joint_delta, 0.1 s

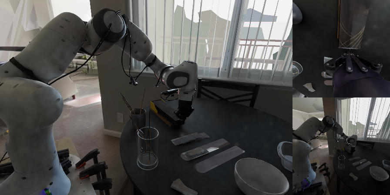R joints 31 52 -31 -90 35 132 82, 690 71 55, 0 3 -100, 100 -9 0, 0. Camera 52 -504 562, 51 76 -39, 83 -56 1

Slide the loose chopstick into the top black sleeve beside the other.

R514513491516488496533499
